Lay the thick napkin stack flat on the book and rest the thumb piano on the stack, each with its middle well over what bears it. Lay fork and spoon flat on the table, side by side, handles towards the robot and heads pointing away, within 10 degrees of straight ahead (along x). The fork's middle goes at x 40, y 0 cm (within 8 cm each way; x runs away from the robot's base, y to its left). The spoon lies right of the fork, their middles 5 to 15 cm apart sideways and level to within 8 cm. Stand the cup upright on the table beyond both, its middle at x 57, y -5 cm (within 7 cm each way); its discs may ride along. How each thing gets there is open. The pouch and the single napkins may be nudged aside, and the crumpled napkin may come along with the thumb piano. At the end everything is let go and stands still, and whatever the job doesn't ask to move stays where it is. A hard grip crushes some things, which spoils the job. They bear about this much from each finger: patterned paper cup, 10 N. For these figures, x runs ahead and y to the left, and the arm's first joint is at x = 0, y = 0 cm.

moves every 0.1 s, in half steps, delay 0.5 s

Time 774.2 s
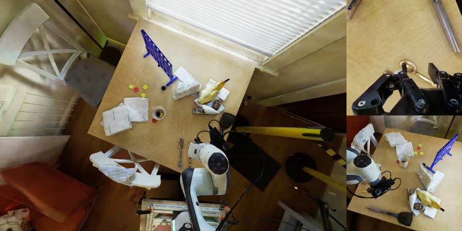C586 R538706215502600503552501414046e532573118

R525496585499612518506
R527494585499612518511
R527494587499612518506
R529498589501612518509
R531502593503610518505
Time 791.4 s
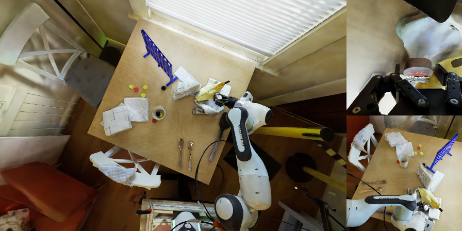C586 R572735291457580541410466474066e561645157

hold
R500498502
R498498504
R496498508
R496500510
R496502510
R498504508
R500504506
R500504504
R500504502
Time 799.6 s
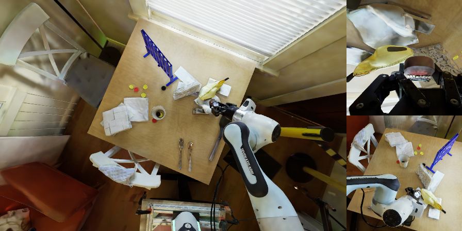C586 R553699272459581542410471467052e562602138

R345500423505492476490
R346498433505494476490
R346496439507494478490
R346494445507494478490
R352496451507494478490
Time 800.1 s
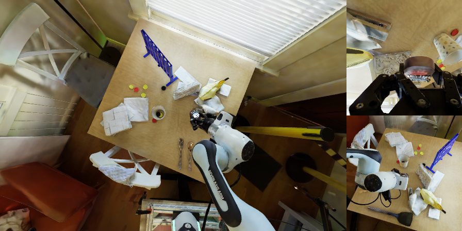C586 R523693256462584540411480458052e548584129

R357502461507496478490
R359504469509496480490
R359510479509496482490
R359512487510496486490
R360516501510496488490
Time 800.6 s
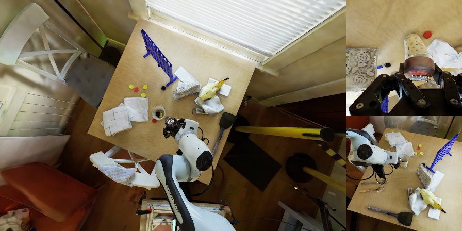C586 R489694248465585540415489449052e533579129

R358520513510496490490
R355530523508496492490
R353540529508496494490
R351548533508496494490
R351552537508496494490
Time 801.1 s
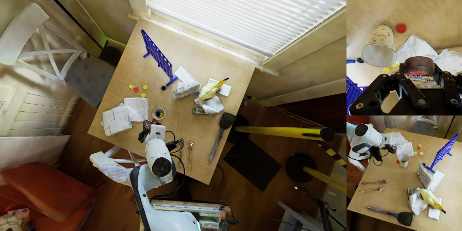C586 R459697243472587541417500444052e515579133

R355552537506496492490
R359550537506496492490
R385542534506496492490
R411534531506498494490
R451524526504500494490
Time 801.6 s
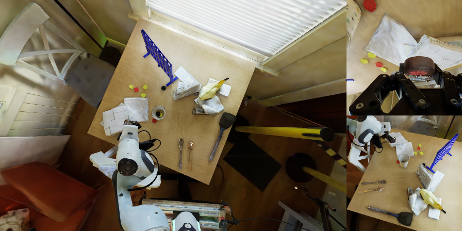C586 R433701245474586543419505441052e498584137

R481514521
R500508514
R506504508
R508506502
R506506500
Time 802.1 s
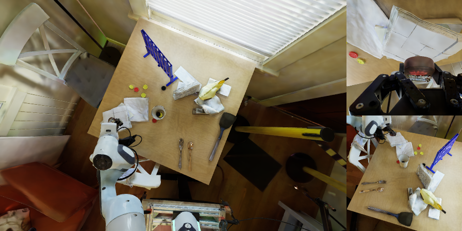C586 R407708248474586544422509438052e481596141

R504506498
R502504498
hold
hold
hold
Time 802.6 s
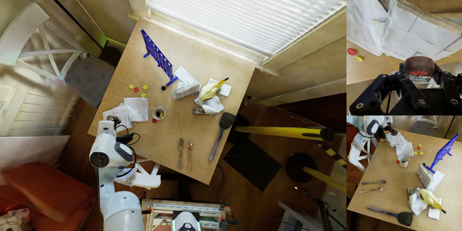C586 R404709251475586545423511438052e479599142

hold
R498514504
R496530508
R492542512
R491550516
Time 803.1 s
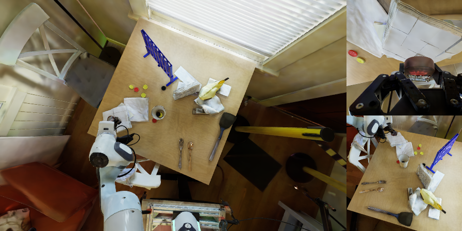C586 R405710250477586546422511438052e479599142

R491544516
R490536514
R490526512
R490520508
R492512506
R494504506
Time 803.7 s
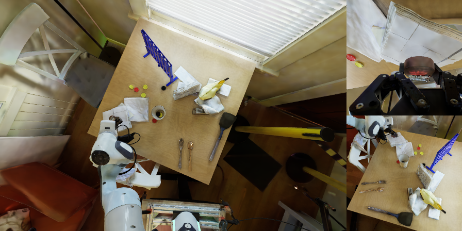C586 R405716251478587545422512438052e477602144

R496502504
R498502502
R498502502502500504528
R498502502502500504528
R498502502502500504528
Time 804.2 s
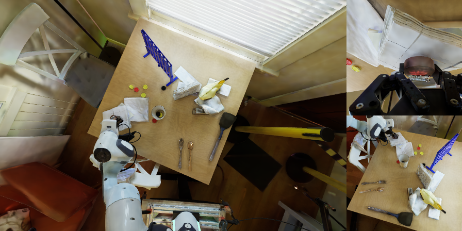C586 R404720252478587545422512438052e476606146

R498502500500500502520
R500500498500500502511
hold
hold
hold
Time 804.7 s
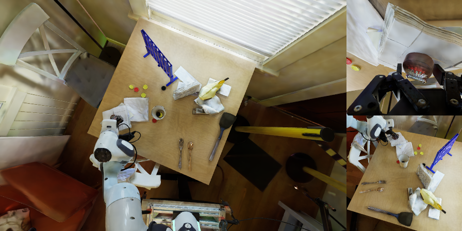C586 R404721253477586545422512438064e476607146

hold
hold
hold
hold
hold
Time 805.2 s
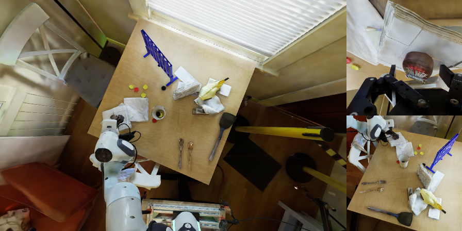C586 R403721253476586546422512438080e475607146

hold
hold
hold
hold
hold
hold
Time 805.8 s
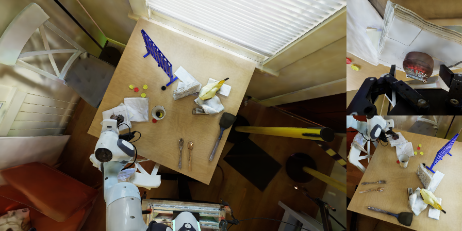C586 R404721253476586546422511439080e475607146

hold
hold
R504474492
R507450484
R519420475496506498500
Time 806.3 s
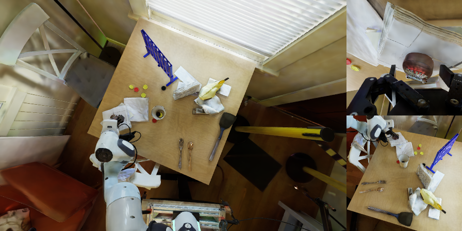C586 R404721253476586546422511439080e476607146

R529398469492514498500
R549412472480534497500
R561434476468554497500
R570456484462568497500
R570468494462576497500
R568476506466580497500
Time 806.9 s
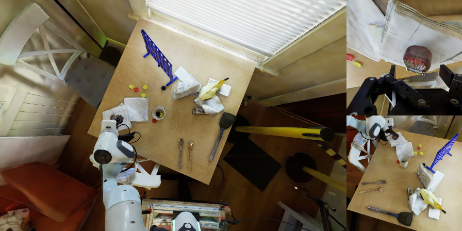C586 R404717253476585547421511439080e476604145

R564478514470584497500
R567492518484586495500
R567502522498588492500
R569518522512588488500
R569530522519586483500
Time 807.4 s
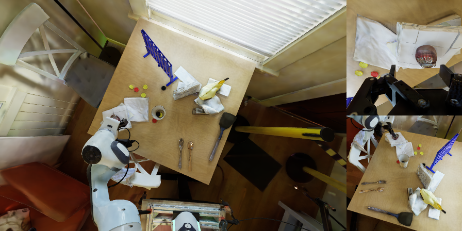C586 R416704249490594533405501468080e480594138

R573536524525584477500
R579538523529584475500
R581534525531584473500
R583528525533584473500
R577524529533580473500
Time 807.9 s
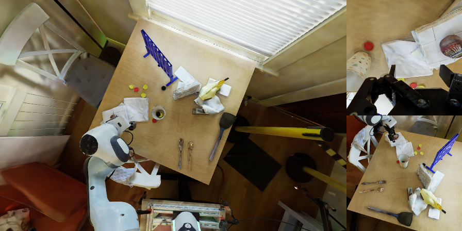C586 R430703250506596526402501520080e478594137

R571518534533576473500
R553510536529562477500
R537504537527548479500
R517496533521530483500
R503490530516516485500
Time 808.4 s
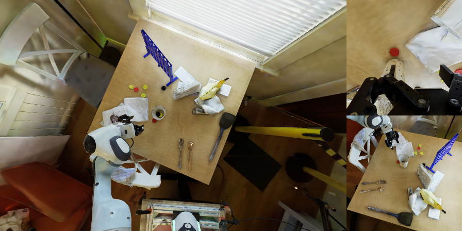C586 R446711250531591527427505568080e470599135

R493486526512508488500
R491484522510504490500
R491484520510504490500
R491484520510504490500
R493488518508502492500
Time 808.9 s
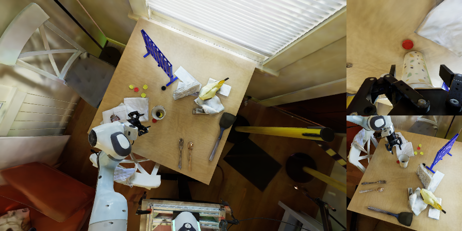C586 R456715251547585523453502588080e464606136

R494492514506500494500
R498496510
R502498506
R502498502
hold
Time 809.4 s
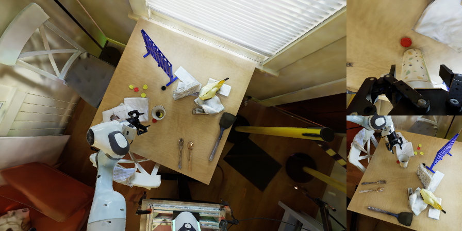C586 R456714253550584523456501590080e463608136

hold
hold
hold
hold
hold
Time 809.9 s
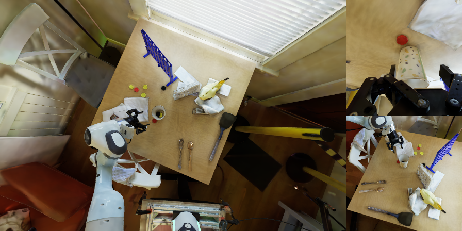C586 R455714255552582526456500590080e462610136

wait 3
R516516503500500500500
R532530511500500498500
R549546518502500496500
R559560524
R557560530
R555552530504496498500
R549538530
R545528529
R539518527
R537512525
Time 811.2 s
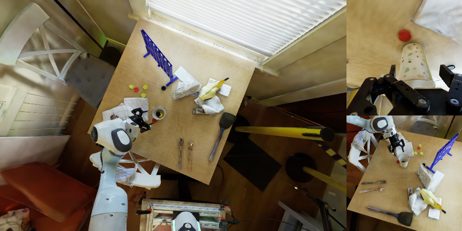C586 R462718257554581524457501590080e463612138

R535508523500494500500
R535508523500492500500
R531500521500492500500
R527492519500492498500
R522478513500494498500
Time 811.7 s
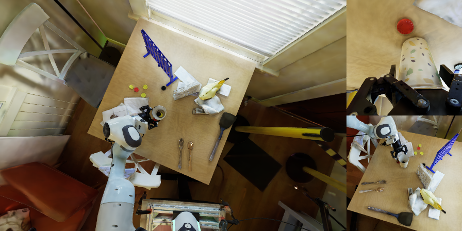C586 R472723261555580525458500591080e464615142

R516464511500494500500
R510450510498494500500
R508442506498494500500
R506454502498494500500
R504470496496494500500
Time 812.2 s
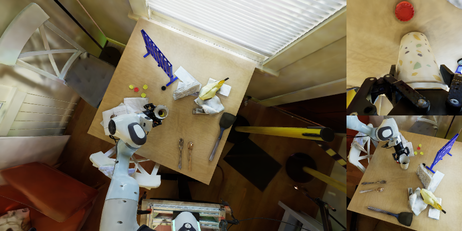C586 R478722264555580525458500591080e467615144

R504486492496496500500
R506496490496496498500
R506500490496496498500
R506500490496496498500
R504498492
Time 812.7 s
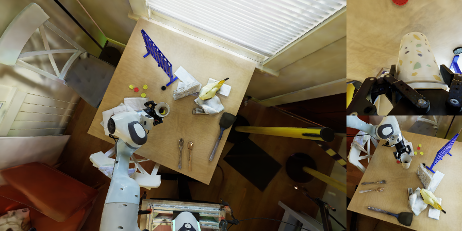C586 R479715267554580527457498590080e468612144

R502496494
R500496496
R498496496
hold
hold
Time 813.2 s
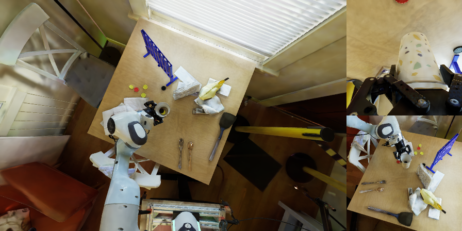C586 R480714267554580526457500590080e468611143

hold
hold
R500500504
R500500504
R500502504
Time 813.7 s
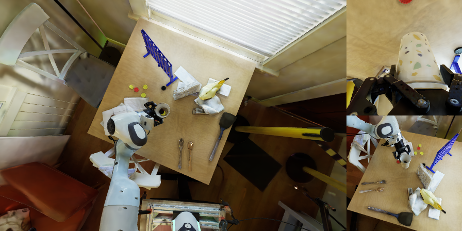C586 R480713266554580526456501590080e468610143

R498502504
R498502504
hold
R518502493
R537504481
R571504462500502500500
R592502445
R606498430500506502500
R609498420498506504500
R609496416500506504500
R607496414500506506500
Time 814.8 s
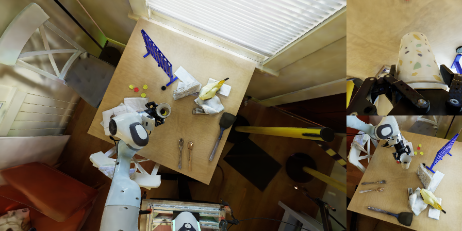C586 R483714265555579527455500590080e469609142

R605496416500506506500
R603496419500508506500
R603496421502508504500
R604494425502508504500
R596494431502506504500e537458483
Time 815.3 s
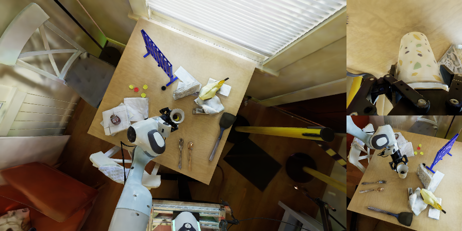C586 R502715257556579526457501590080e471602139

R590494439502506504500e538462487
R561502458504506506500
R535514477504506506500
R514518496504506506500
R504520506506506504500
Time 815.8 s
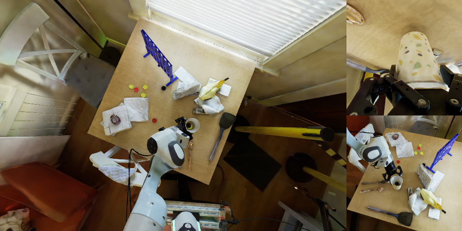C586 R526717242557579523459502591080e476594136

R502520514506504502500
R505520518506504500500
R507514518506504500500
R509508520506506500500
R509504520506506500500
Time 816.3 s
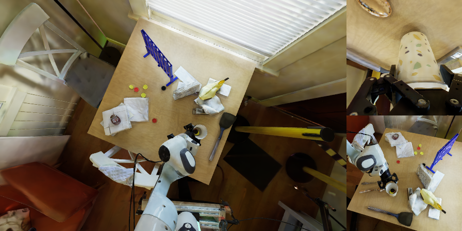C586 R536720233556580522460503592080e479592135

R509500522504506500500
R509500522504506500500
R509500522504504500500
R507498522504504500500
R505498518
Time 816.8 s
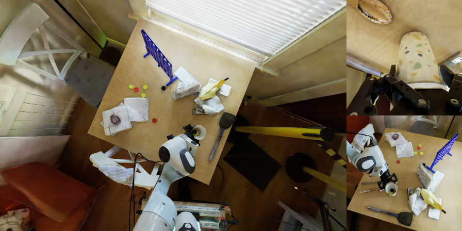C586 R535722232555580522460502592080e479593136

R502498512
R500500506
hold
hold
hold
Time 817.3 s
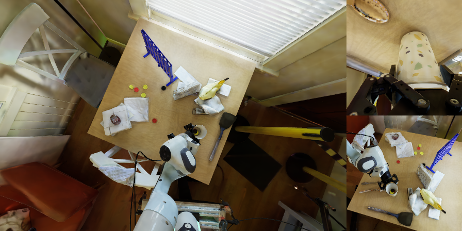C586 R536723234555581522461501592080e479593137

hold
hold
hold
hold
hold
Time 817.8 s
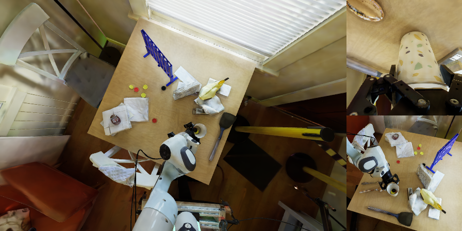C586 R536723235555580523462500592080e479594138

hold
hold
R500498498500500500508
R500498498500500500508
R500498498500500500506
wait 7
R482494491
R463490483
R441484474
R427478464
R423454461498500506500
R425434458496502512500
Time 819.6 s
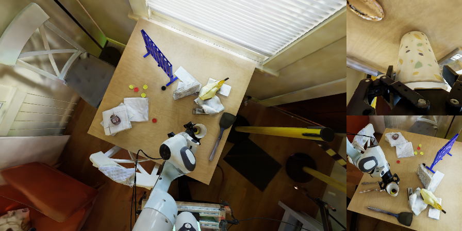C586 R536723235556580523462500592088e478594137

R433406460495502518500
R439386460493502522500
R441378460491500526500
R441378460489498528500
R449400464489496526500
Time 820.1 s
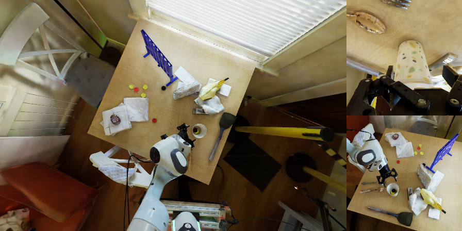C586 R525718232557579523461501592088e476591131

R457422469491494522500
R471452479495494516500
R482474489496494510500
R488490494498494506500
R492498498498494504500
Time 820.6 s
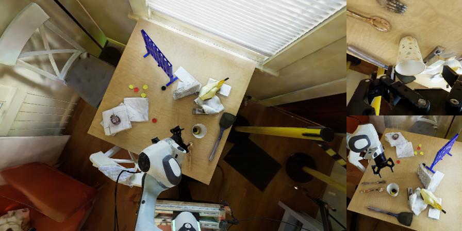C586 R515698228551584519464500593088e487578118

R494498500498494502500
R494498502
R494496502
R496496502
R496496502
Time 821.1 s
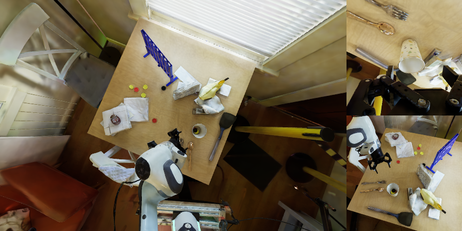C586 R511690225545588517464500593088e500571113

hold
hold
hold
hold
hold
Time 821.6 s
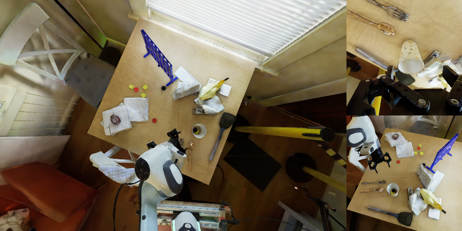C586 R511690224544588517462501593088e500571113

hold
hold
hold
hold
hold
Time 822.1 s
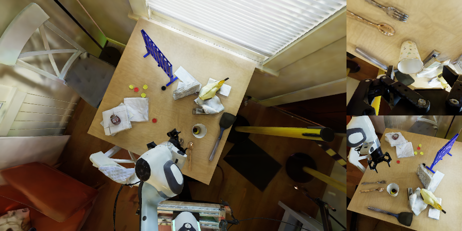C586 R510690224544588517462501592088e501571112

hold
hold
hold
hold
hold
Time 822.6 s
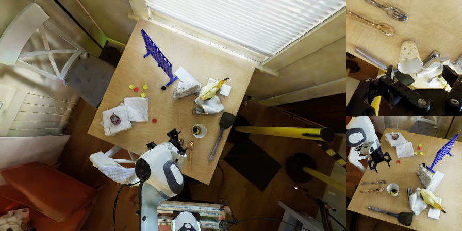C586 R510690224544588517462501592088e501571112

hold
hold
hold
hold
hold
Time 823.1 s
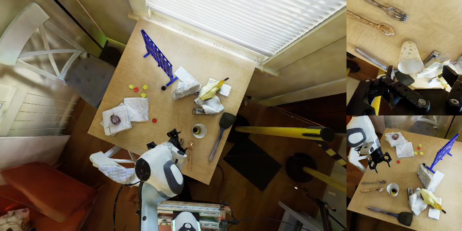C586 R510690224544588517462501592088e501571112

done
